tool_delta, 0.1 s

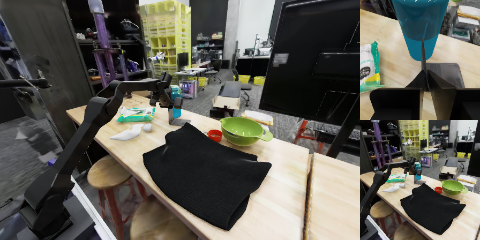R -71 322 788, 18 71 68, 96 2 -27, 4. Camera 434, -1 46 89, 100 2 0

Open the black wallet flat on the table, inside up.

R498521494506502493496
